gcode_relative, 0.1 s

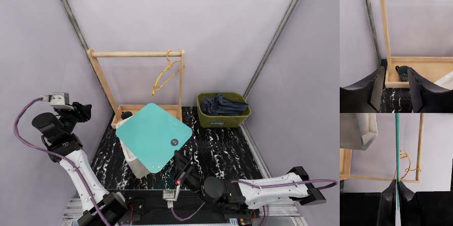R 129 34 359, 67 74 0, -10 10 99, 4. L 326 450 457, 100 -1 9, -1 -100 -1, 39. Camera -115 55 869, 69 0 -73, -1 -100 -1

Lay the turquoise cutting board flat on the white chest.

T1 G91 G1 X1.3 Y12.0 Z-2.7 A-0.1 B-0.2 C0.1 S0.0
T2 G91 G1 X0.0 Y0.0 Z0.0 A0.0 B0.0 C0.0 S39.6
